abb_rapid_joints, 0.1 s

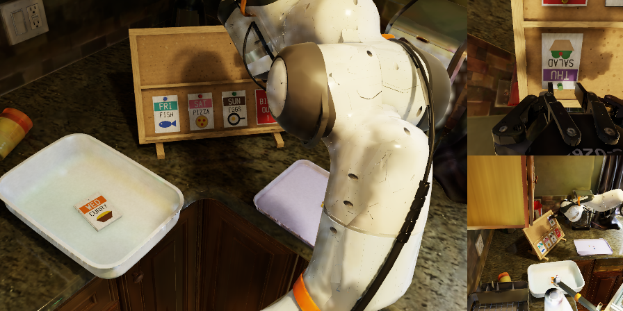R joints -4 24 13 -102 57 182 -64, 810 26 231, 80 14 -58, -18 98 -1, 36. Camera -255 192 837, 73 -8 -68, -4 -100 8
MoveAbsJ [-4.5,23.6,12.9,-102.1,57.0,181.9,-63.9], vmax, fine, tool0;
g_MoveTo 35.9;

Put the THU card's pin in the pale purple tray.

MoveAbsJ [-4.5,25.7,13.0,-99.9,56.6,181.9,-63.8], vmax, fine, tool0;
g_MoveTo 36.0;
